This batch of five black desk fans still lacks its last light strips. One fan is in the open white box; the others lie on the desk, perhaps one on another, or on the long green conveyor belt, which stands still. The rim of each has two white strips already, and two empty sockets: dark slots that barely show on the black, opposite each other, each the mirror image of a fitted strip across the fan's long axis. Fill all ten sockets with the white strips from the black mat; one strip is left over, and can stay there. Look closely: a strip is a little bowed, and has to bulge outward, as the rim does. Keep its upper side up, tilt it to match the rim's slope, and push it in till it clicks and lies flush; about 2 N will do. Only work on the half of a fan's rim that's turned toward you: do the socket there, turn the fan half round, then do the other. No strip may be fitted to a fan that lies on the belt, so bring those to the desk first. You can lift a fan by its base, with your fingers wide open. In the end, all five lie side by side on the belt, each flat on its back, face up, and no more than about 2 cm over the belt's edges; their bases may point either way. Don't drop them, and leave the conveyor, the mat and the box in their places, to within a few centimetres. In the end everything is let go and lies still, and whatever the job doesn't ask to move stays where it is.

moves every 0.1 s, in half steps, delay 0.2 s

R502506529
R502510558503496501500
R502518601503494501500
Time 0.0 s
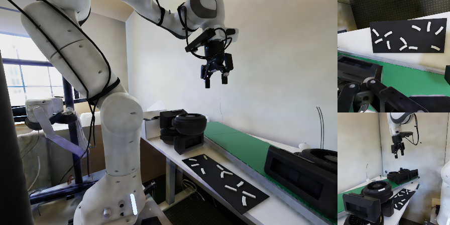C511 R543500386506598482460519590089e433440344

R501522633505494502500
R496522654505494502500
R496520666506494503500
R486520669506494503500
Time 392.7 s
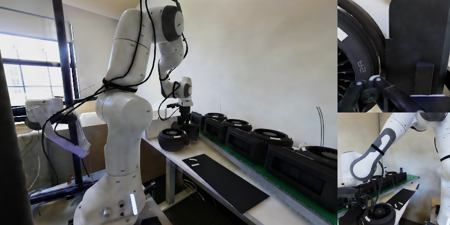C511 R525573477501600502560498580078e482445384

R501510502495498503508
R501498502495498503508
R500482504
R501450502
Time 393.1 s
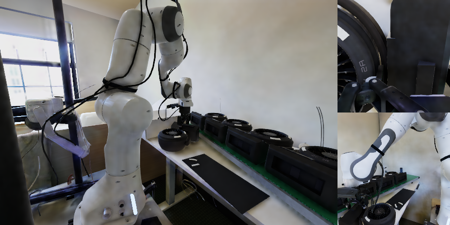C511 R525575477501600501560499580087e482445384

R502424499
R505402475499494503500
R505392454499490503500
R509404411500482504460
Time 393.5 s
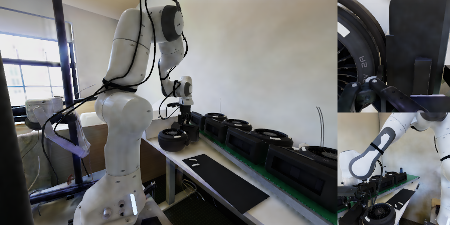C511 R526569476502600500560499580086e480444382

R513424375500478504460
R510454340500474504460
R506474320500472504460
R497484311502472504461
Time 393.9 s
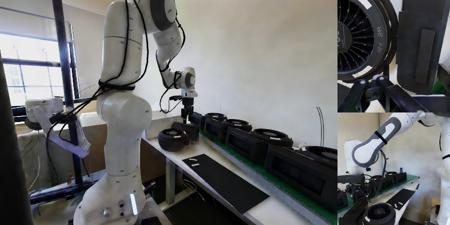C511 R530558464501600500553500585062e472439373

R490486312504472503470
R485490320504472500481
R482494326504474500490
R477520347506476499500
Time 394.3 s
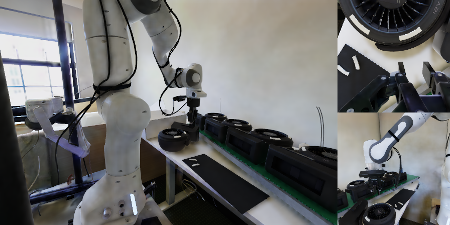C511 R532558437499600498541502591022e461436361

R478544365506478499500
R479578398506482499500
R481604422506486499500
R489610449504490500500
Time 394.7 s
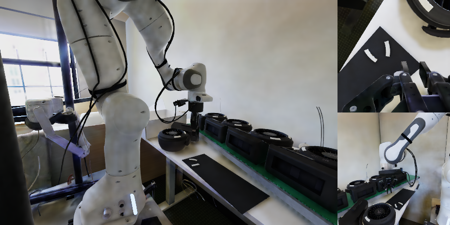C511 R530564415500600498532502595022e454435354

R494612467503492501500
R502594483501494502500
R507578492
R510556497
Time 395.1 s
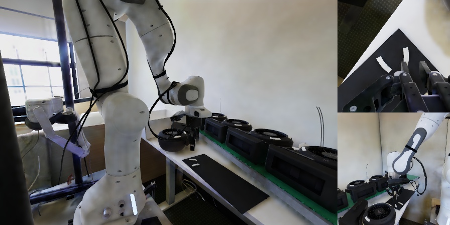C511 R527580409501600500529500596022e459435356

R512540498
R512522498
R512508498
R513500500
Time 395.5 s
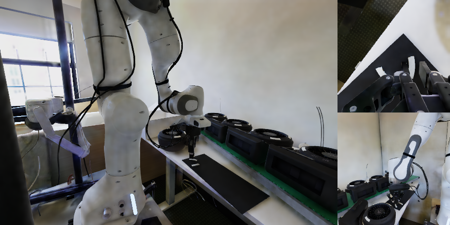C511 R527587408500600500529500596022e466436361

R515496499
R515496499
R515496499
R512496501
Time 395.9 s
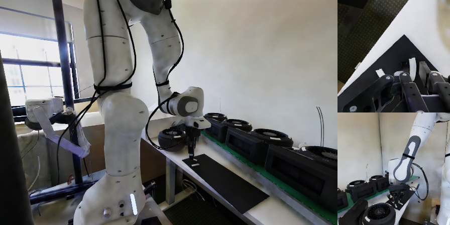C511 R527588408500600500529500596022e467436362

R508498502
R504500503
hold
hold
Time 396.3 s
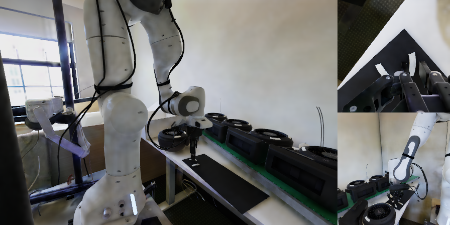C511 R529587408501600500527500596022e467436362

hold
hold
R498504501
R498506501
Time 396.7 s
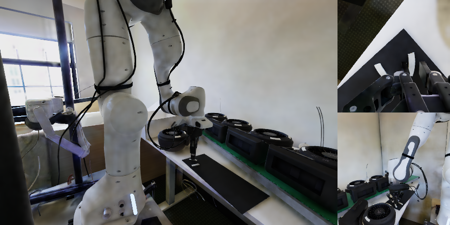C511 R529588408500600500527500596022e468436362

R498510501
R499512503
R502512504
R502512504
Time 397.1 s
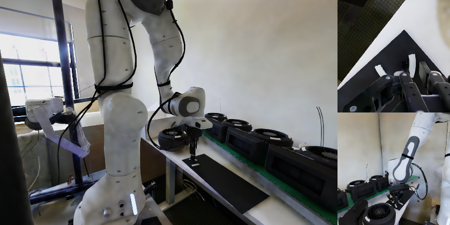C511 R528589408499600499527501596022e469436363

R504512503
R504510503
R504508503
R502504504
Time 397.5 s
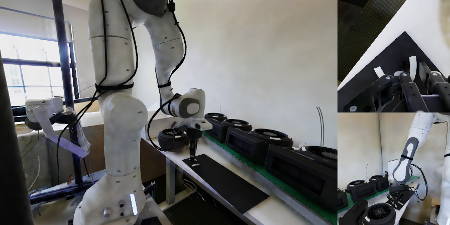C511 R528590408499600499527501596022e470437364

hold
hold
hold
hold
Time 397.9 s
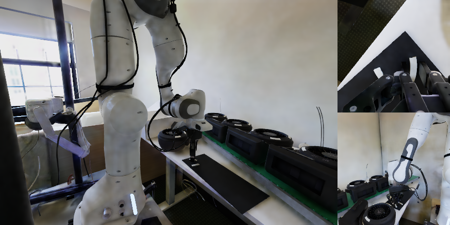C511 R529591408499600499526501596022e471437364

hold
hold
hold
hold
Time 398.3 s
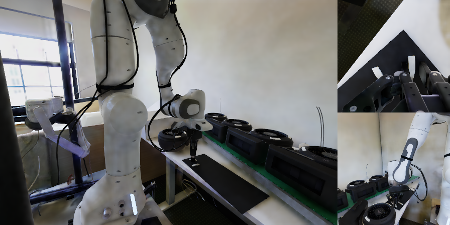C511 R529591409500600500527500596022e471437364

hold
hold
hold
R498500496501500502478
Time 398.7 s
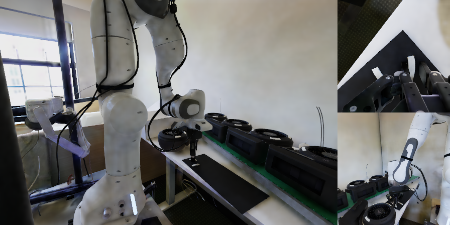C511 R529591409500600500527500596022e471437364

R498500496501500502478
R499500498501500502481
R499500498501500502489
R499500498501500502489
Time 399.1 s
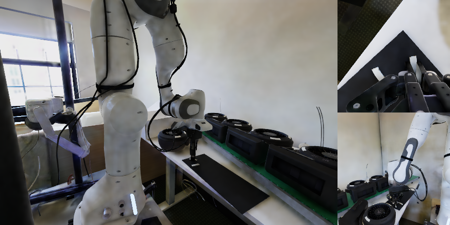C511 R529591409500600500527500596011e471437364

R499500498501500502489
hold
hold
hold
hold
